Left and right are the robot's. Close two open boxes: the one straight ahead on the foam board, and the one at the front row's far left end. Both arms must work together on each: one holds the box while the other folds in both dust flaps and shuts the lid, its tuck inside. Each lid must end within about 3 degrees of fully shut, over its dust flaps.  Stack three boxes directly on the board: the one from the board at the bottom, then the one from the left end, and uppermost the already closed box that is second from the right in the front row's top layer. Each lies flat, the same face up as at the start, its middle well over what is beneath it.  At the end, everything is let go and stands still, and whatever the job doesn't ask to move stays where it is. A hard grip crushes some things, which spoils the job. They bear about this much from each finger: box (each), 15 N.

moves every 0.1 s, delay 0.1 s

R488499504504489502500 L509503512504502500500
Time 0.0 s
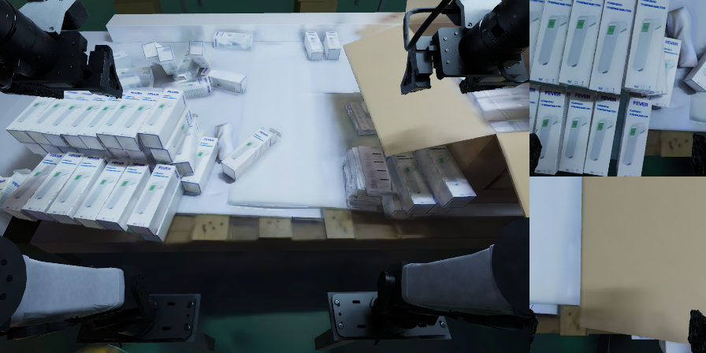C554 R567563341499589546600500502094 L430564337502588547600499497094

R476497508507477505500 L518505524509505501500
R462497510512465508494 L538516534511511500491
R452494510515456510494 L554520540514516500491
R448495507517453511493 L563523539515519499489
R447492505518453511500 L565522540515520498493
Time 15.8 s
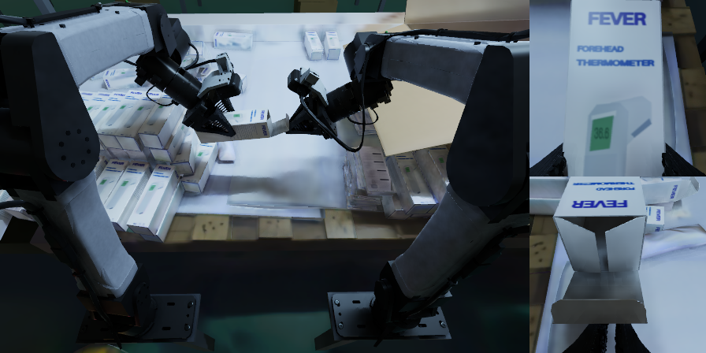C554 R510595350420559503507505600008 L485597352569572494491499400043

R484473503507501499500
R487475506508501499500
R489476507509501498500
R490478507510501498500
R490480506510500498500
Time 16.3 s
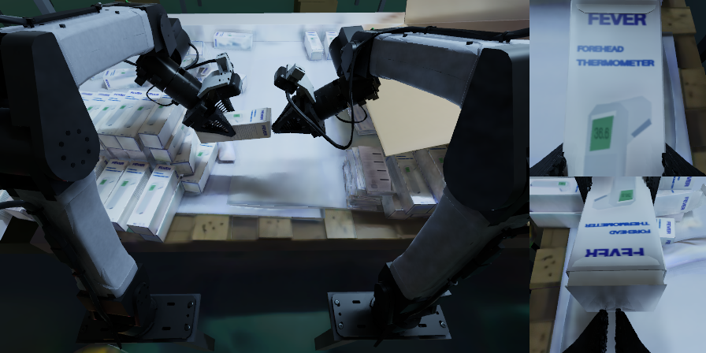C554 R504594349420559500506509599008 L485597352569572494491499400043

R493481505510500499500
R494480505510500499500
R495480504510500500500
R495480504510500500500
R496480504510499500500
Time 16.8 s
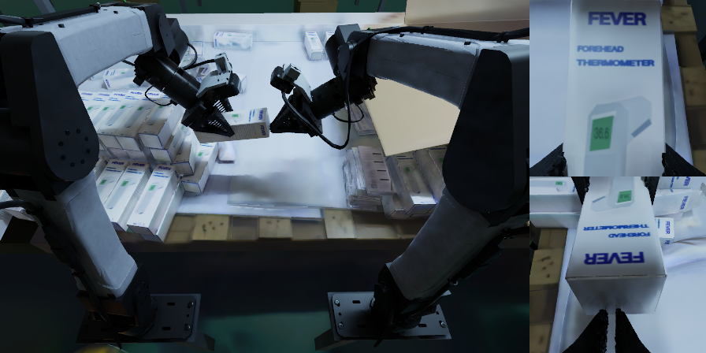C554 R503594349420560500507509599008 L484597352569572494492499400043

R495480504510499500500
R496481504509499501500
R496484504507499501500
R497488504505499501500
R498493503
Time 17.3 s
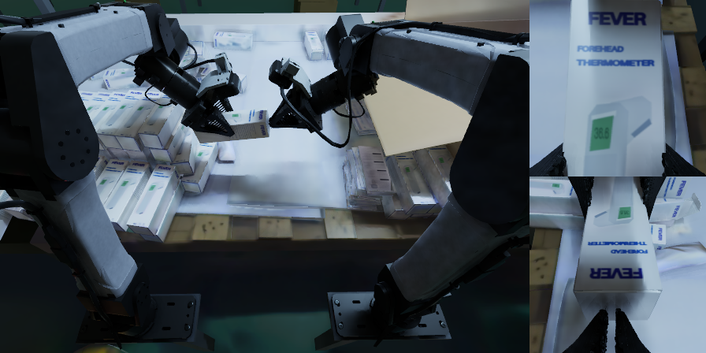C554 R502590349421561505507501600008 L484597352569572494492499400043

R498497501
hold
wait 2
R512492490498496501509 L501500505501499500500
R525485480496493501509 L501499510502497500500
R537479477494494502529 L503502527504486501500
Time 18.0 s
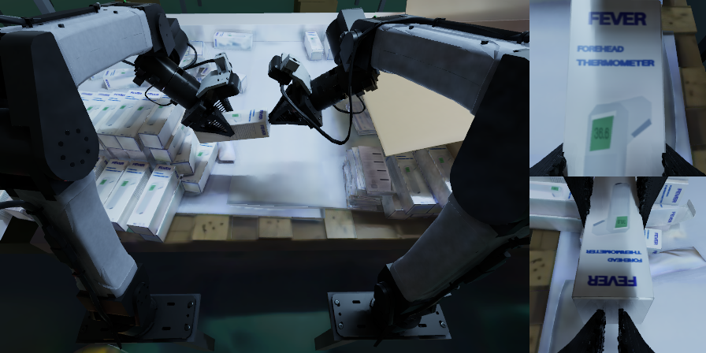C554 R502587350420560505504498600014 L484596352569572494492499400043

R548482475491498501524 L505505544506475501500
R551487477489501500536 L506510559507462501500
R548488477489502500524 L506514569507452502500
R539491484490503500523 L508518572507447503500
R532497490491504500511 L510519575508444503500
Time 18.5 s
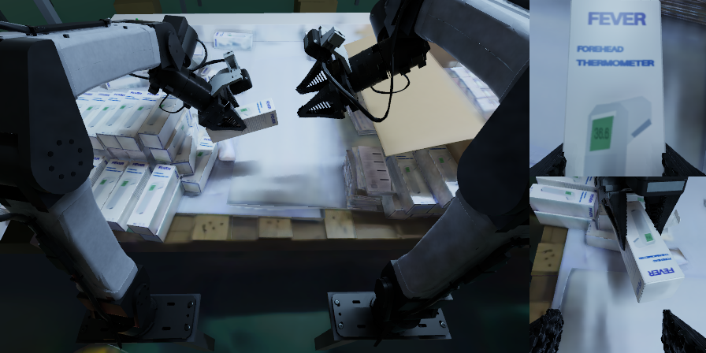C554 R517576348419558507503493600065 L489601362568572514522499403043

R521504491490503500506 L520523570508447503500
R514510490489502501500 L528526566508450503500
R510512490488502501500 L525539551504464505500
R509513491488502501500 L516556537498476508500
R510513492487502500500 L500555527496485508500
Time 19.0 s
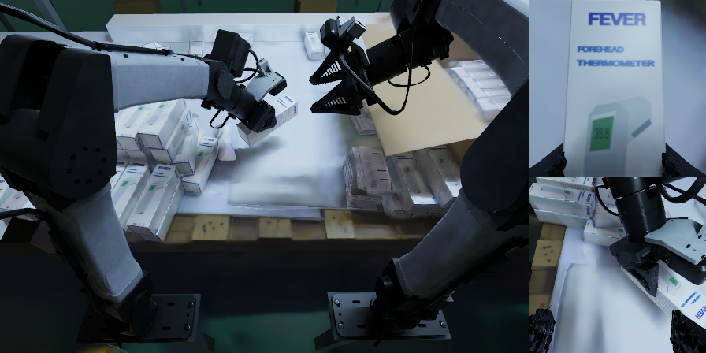C554 R521572348419558509504490599073 L504613374552576539560500420043

R510513492487502500500 L493545523498490508500
R508513493488502500500 L491530524502492506500
R505509493491501500500 L492525524503493505500
R502505494494501500500 L492522524504494505500
R501504495496500500500 L492520523504494505500
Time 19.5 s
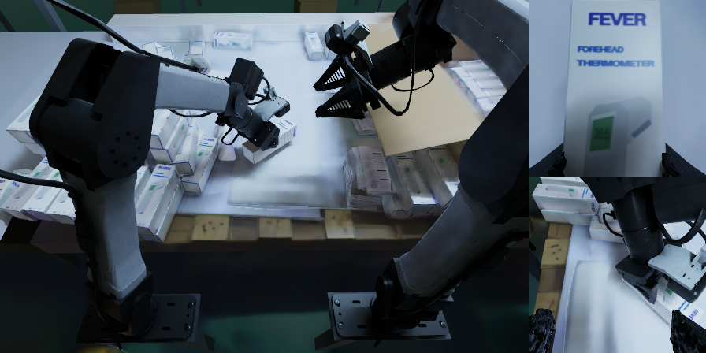C554 R523575347419558506506498600073 L504628373545583532564495423043

R500503497 L492515524505494504500
R500503499 L492512524506494504500
R500503500 L492509525506494504500
R500503500 L492508525507494504500
R500503500 L492508525507494504500
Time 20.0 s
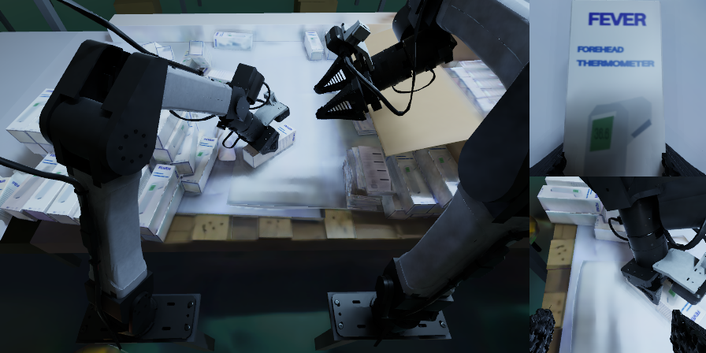C554 R523575346419558504506501600073 L504631373544584530564494424043

R500502500 L492508524507494504500
L492508524507494504500
L492506521506494503500
L493503516504495503500
L494503510502497502500
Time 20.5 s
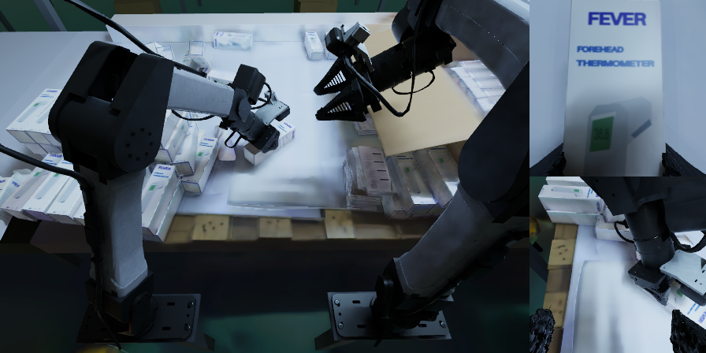C554 R523575346419558504506502600073 L504633377543584535566498425043

L495503505
L496502501
L497502500
L498502498
L498502498
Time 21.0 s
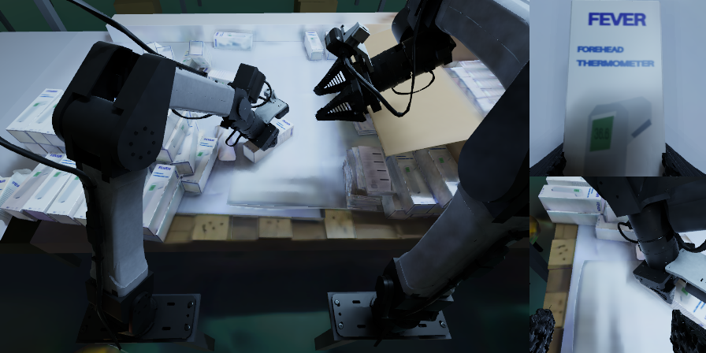C554 R523575346419558504506502600073 L503633379541583538568500426043

L498502498
L498502498
L499502498
L500502497
L500502497
L500502497
L499502497
L498504495498500501526
L497505493497500502526
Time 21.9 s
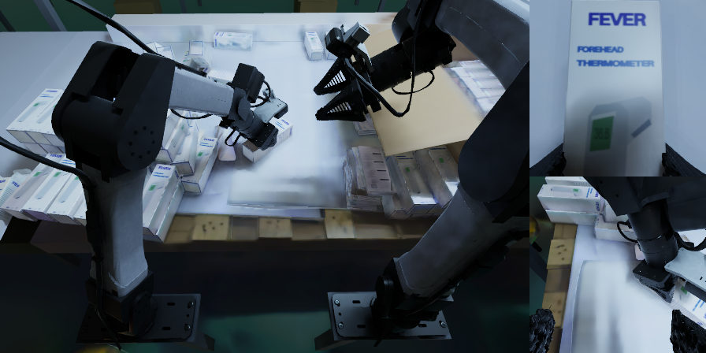C554 R523575346419558504506501600073 L503633379541583538568500427043

L496495489495500503515
L495484486494500503500
L495462487495500502500
L496439491
L486421486503497498500
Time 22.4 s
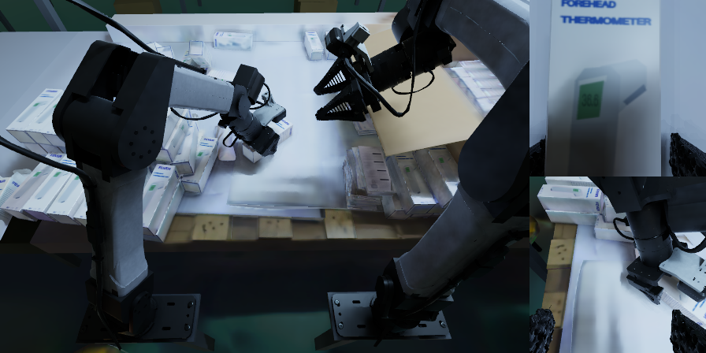C554 R523575346419558504506501600073 L500634375536588530568497427068

L476410477507495497500
L462420461507491497500
L453440447504489498500
L447462434498488500500
L447472431496488501500
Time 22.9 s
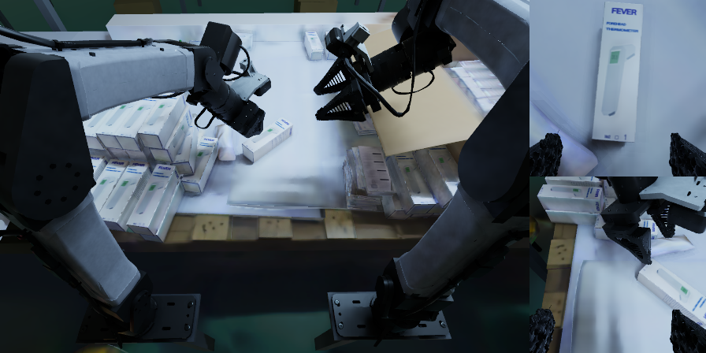C554 R523575346419558504506501600073 L489607365536585539574500433068

L448471431497489501500
L449469430497490500500
L449471432498491500500
L449475433498493499500
L449483437499495499500
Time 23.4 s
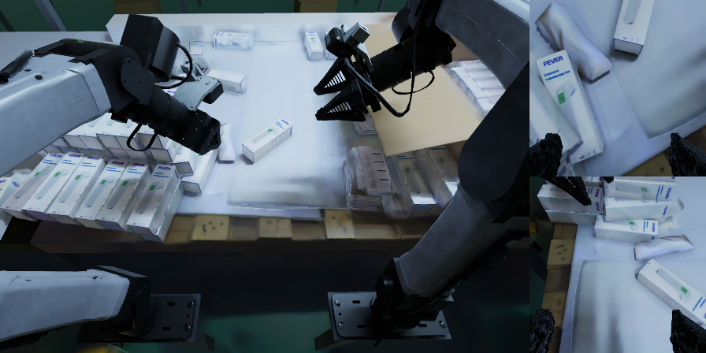C554 R523575346419558504506501600073 L467595342528586544584500446068

L450487442500499498500
L449494451502500497500
L449497458504501497500
L448502464505500498500
L448502469506500499500
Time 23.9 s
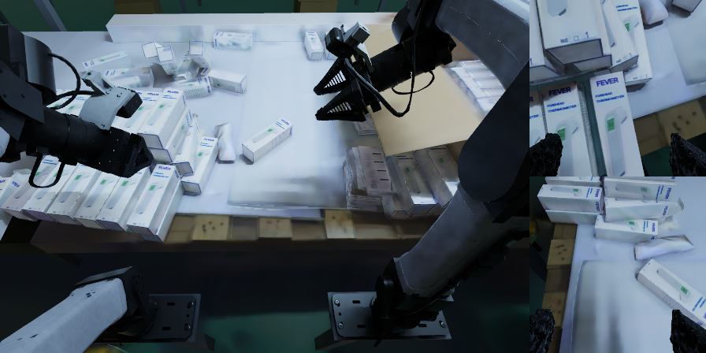C554 R523575346419558504506501600073 L437590325518585550593501464068

L446502471506499500500
L443503475505497500500
L441501477505495500500
L438497480506494502500
L435494481507492503500
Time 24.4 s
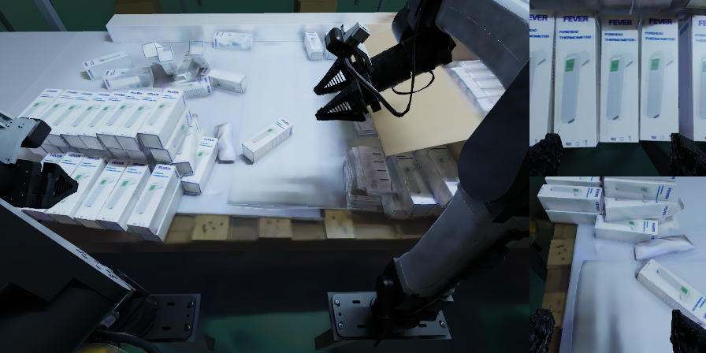C554 R523575346419558504506501600073 L406594312508585551599499486068

L434492482507491504500
L430494485507491504500
L428497486507491505500
L427502491507492505500
L428506495506493505500
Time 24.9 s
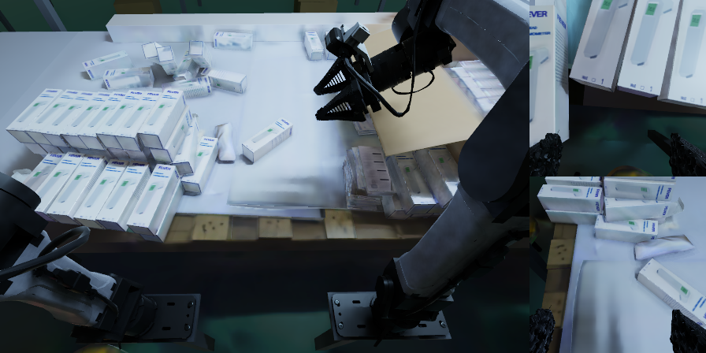C554 R523575346419558504506501600073 L376598300498586552600498507068

L444507501506497503495
L460505504506499502495
L480497506506500502500
L492490507506501503500
L499486508506502503500
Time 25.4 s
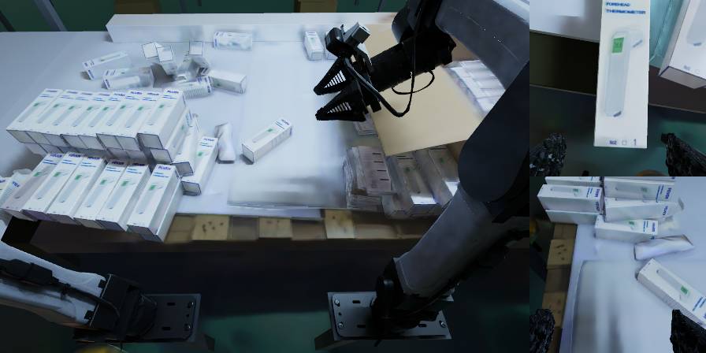C554 R523575346419558504506501600073 L357605297495585552599497514064

L500486509506502503500
L500486509506502503500
L501487508506502503500
L501488507505501503500
L501490505503501502500
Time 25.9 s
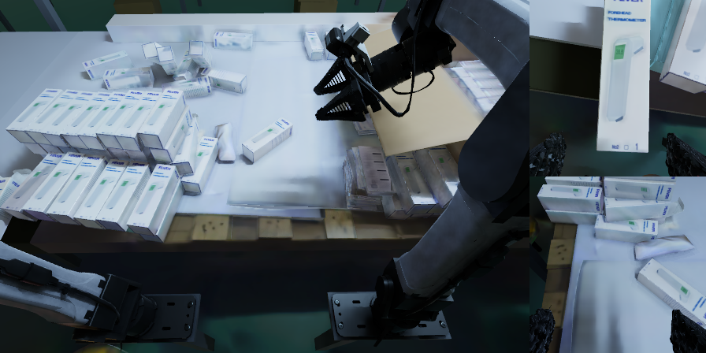C554 R523575346419558504506501600073 L356604298495584554599498513064

L500492503
L500493502
L501495501
L502497500
L502497500
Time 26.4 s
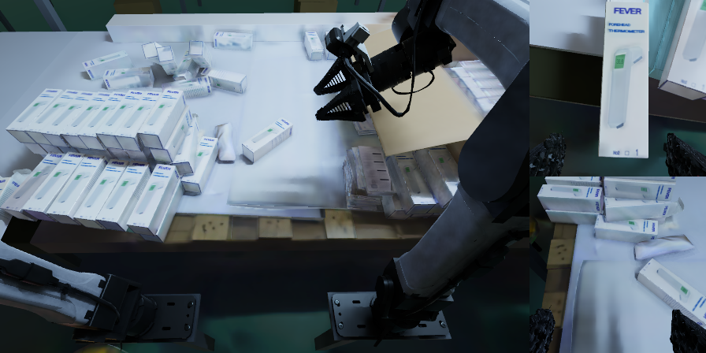C554 R523575346419558504506501600073 L356602298494583556599499513064

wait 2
L501502500
L501502499
L501502499
L501502499
L501502500
hold
L501502499
L501502499
L498506502500500501500
L495511506500501503500
L495519511500502504500
L497527515500503504500
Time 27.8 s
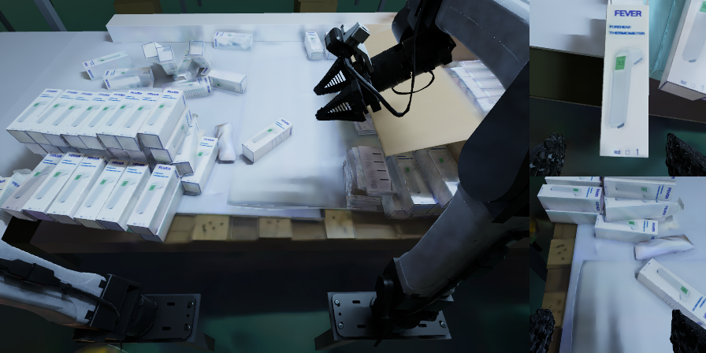C554 R523575346419558504506501600073 L356602299493582556599500512064

L497534513500502503500
L495537508500501503500
L495538503
L497539502500499500500
L499535502499499498500
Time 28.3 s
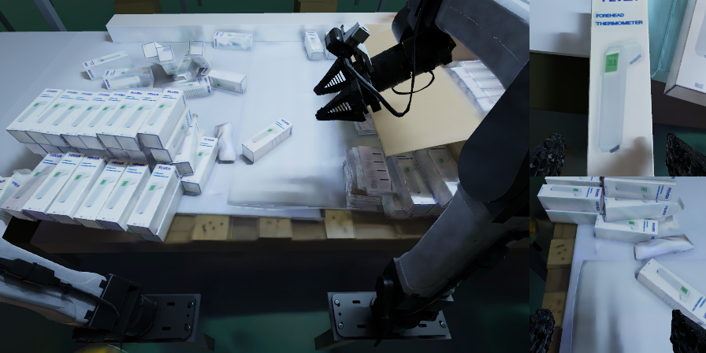C554 R523575346419558504506501600073 L357613302493582557600503509064

L500531503499499497500
L501526503499499496495
L503522503499499495495
L503519503499499495495
L503518503499499495495
